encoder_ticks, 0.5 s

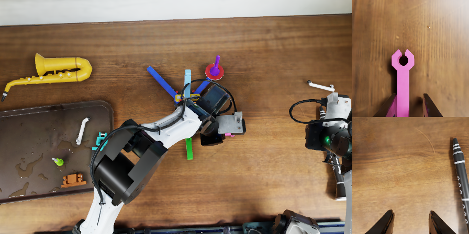R joints -23 59 53 -55 -7 -10, 246 -326 193, 49 -7 -87, -15 -99 0, 32. L joints -44 124 81 -25 20 42, 298 -116 16, 0 -48 -88, -100 -2 1, 24. Camera 27 35 890, 36 -1 -93, -4 -100 0
1788,2723,2655,1421,1968,1933,32,1545,3456,2964,1759,2272,2528,24

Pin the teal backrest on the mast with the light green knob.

1788,2723,2655,1421,1968,1933,32,1597,3340,2966,1558,2219,2547,30
